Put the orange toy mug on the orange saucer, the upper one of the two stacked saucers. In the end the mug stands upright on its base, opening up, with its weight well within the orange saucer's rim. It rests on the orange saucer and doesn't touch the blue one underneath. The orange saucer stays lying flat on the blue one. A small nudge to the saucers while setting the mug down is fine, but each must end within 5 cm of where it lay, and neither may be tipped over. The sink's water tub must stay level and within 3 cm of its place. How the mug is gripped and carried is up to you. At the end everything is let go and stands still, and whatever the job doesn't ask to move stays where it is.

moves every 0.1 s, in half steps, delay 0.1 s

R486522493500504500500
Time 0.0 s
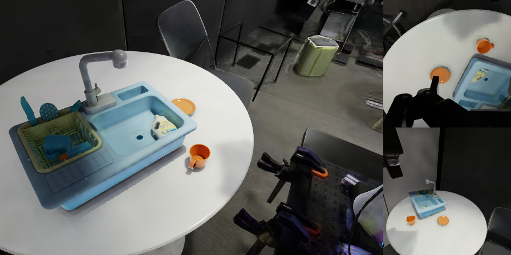C544 R558532373475597503452490413084e660461286

R475544487500508498500
R459564478502514498500
R445576471502516498500
R440578467502518498500
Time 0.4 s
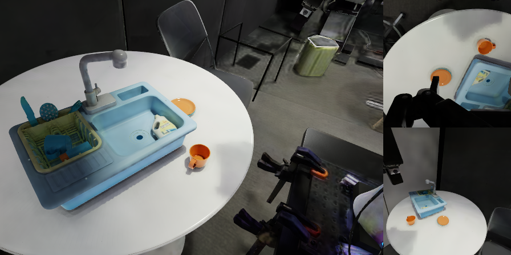C544 R555539371476597505448492415084e658460287

R438578465500522498500
R436576467500524498500
R438574467500526498500
R436576467500528498500
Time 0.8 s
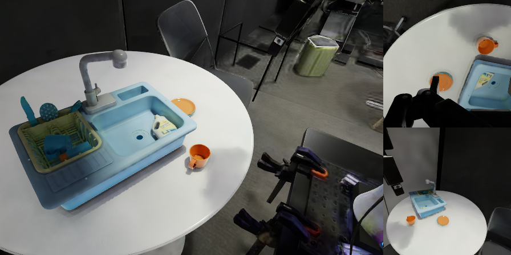C544 R547550366479597508439494421084e652457289

R436576467500528498500
R438576467500528498500
R438578467500528498500
R436580467500530498500
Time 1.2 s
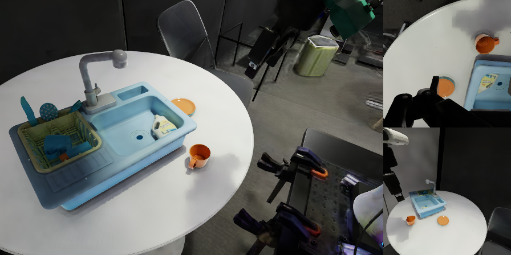C544 R539561361482598512429496429084e642453292

R438580469500530498500
R439584471500530498500
R443586477500530496500
R445584483500528496500
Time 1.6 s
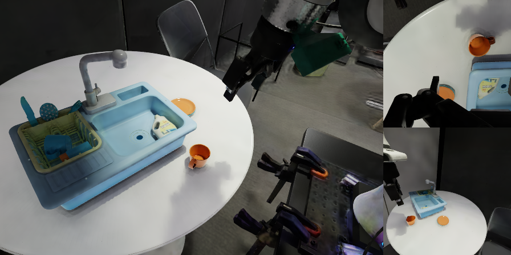C544 R532572355484598515420497440084e630449296

R445586489502526496500
R444588493502524496500
R444590495500522496500
R448590497498518498500
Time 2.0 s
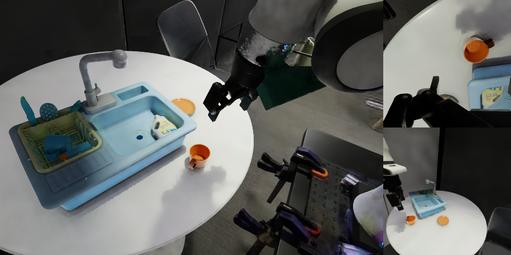C544 R526584352489598519413500450084e616448303

R452586501498514498500
R456576504498512500500
R462566504498510500500
R468544502498506502500
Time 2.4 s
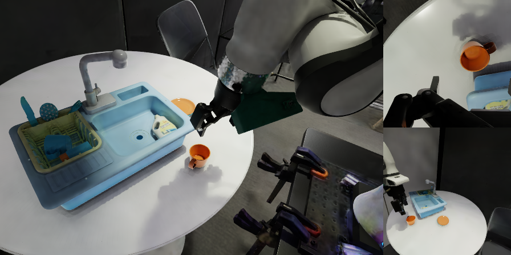C544 R522595352492598520410501456084e604450312

R472536503
R478528505
R482526507
R483524509
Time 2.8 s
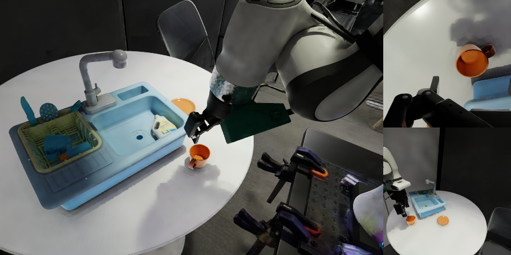C544 R520600351492598519410501457084e599452319

R485524511
R485524511
R485524511
R485520509
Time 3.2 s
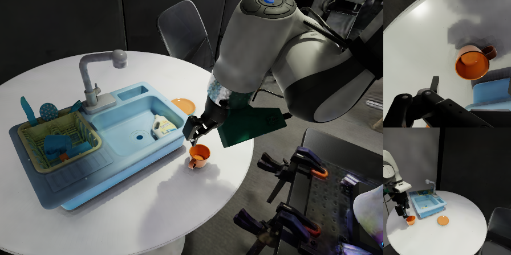C544 R520603352492598519410501457084e597453322

R488514505
R488510505
R488504503
R490502503
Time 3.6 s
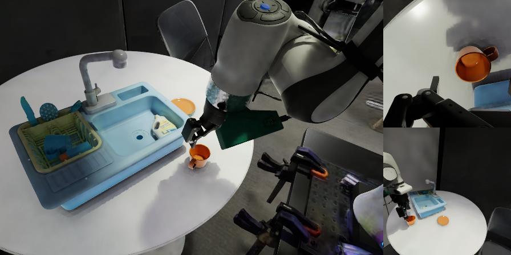C544 R519605352492598519410501457084e595454324

R490502503
R490502503
R492502504
R494502502
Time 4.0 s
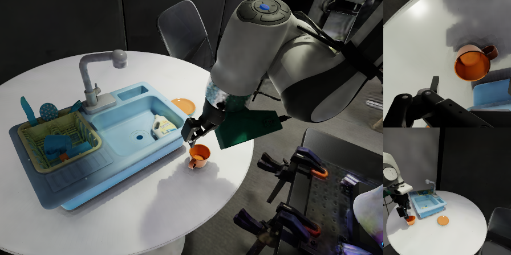C544 R519605353491598519410500457084e595454325

R496502500
hold
hold
hold
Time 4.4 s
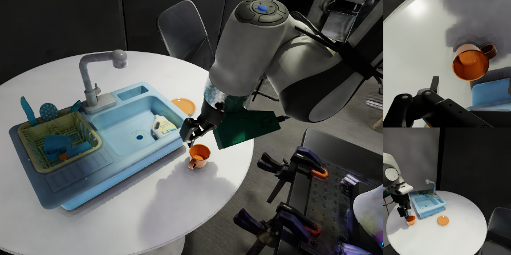C544 R518605353491598519410500457084e594454325

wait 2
R498512500
R496528500
R494544504
R492554504
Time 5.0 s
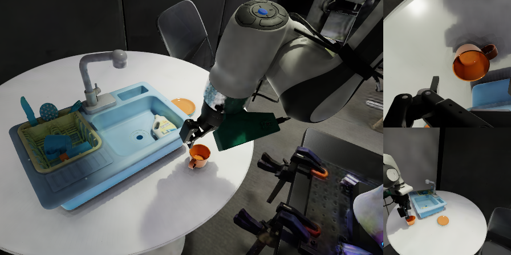C544 R518607353491597520410500457084e592456327

R490554505
R490546505
R488538505
R490528503
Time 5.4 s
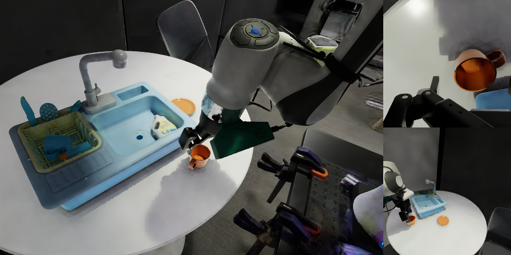C544 R518614354491598519410501457084e587459331

R490524503
R492520504
R492518502
R492516502
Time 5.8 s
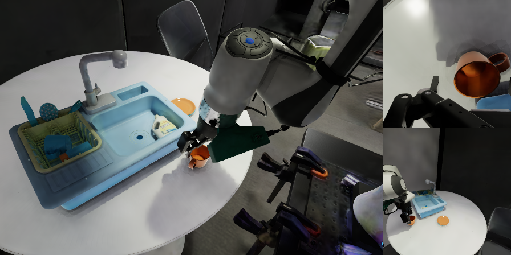C544 R517618355491598519410501457084e584461334

R492514502
R494510502
R494506500
R494502500
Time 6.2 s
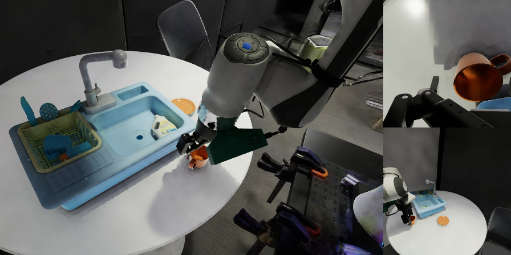C544 R517619355491598519410501457084e583462335

R496500500
R496498500
R496498500
R496498498
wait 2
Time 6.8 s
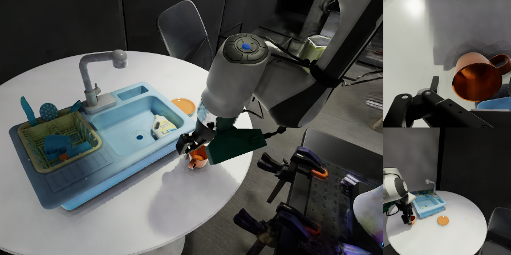C544 R516619355491598519410500457084e582463335

hold
hold
hold
R500500500500500500460
R500500500500500500460
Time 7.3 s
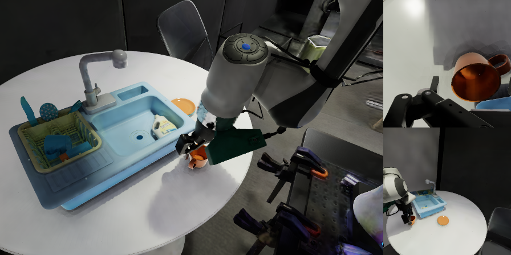C544 R516619355491598519410500457083e582463335

R500500500500500500460
R500500500500500500460
R500500500500500500460
R502500500500500500460
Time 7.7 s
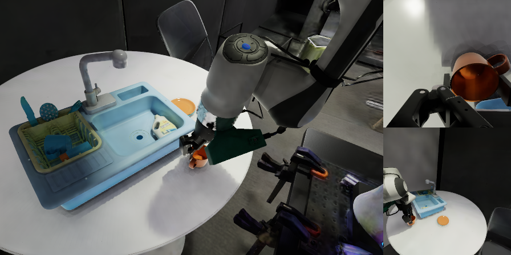C544 R516619355491598519410500457058e582463335

R502500500500500500460
R502500500500500500460
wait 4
R512486501
R520470501
R541446514
R563424529
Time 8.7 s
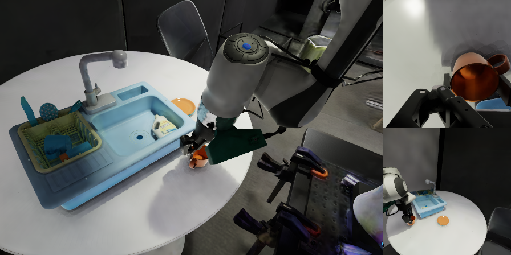C544 R517619355491598519410500457058e584462334

R579408556500510500490
R590400577500520498490
R580412586502528498490
R570428586502530498490
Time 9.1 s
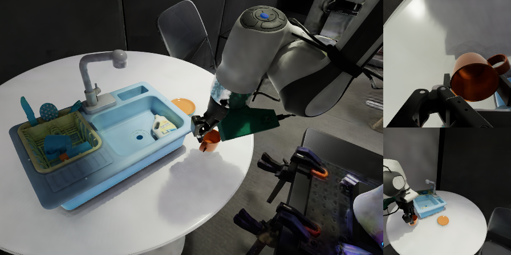C544 R525607366491598519406498466058e594456330

R556446573502528496490
R538462572500532494490
R524470575498534494490
R514478567498530494490
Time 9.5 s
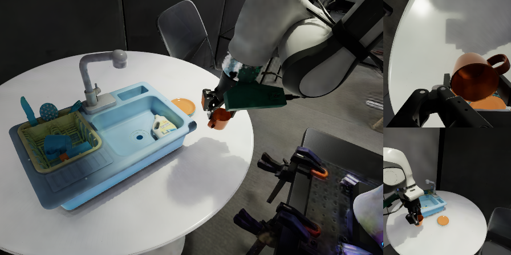C544 R530601378494597521402498482058e599453327

R496484574498534494490
R484490579496538494490
R481498565496534496490
R464508566494534496490
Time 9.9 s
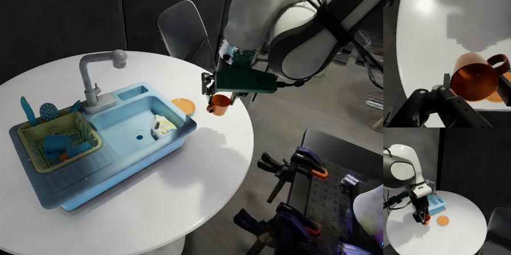C544 R529597389498597524400498498058e599454329

R456516566494538496490
R455518558492534496490
R443524555492534496490
R433528553492534498490
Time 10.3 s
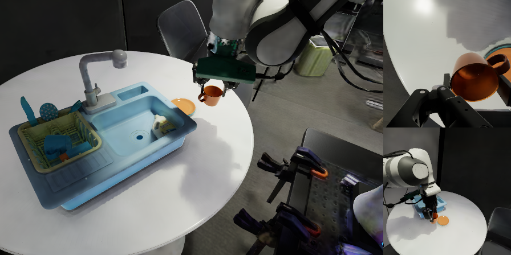C544 R523598399501597523401498513058e594458335

R429530550494534498490
R427536546494528496490
R432538540494524496490
R438538533492520496490
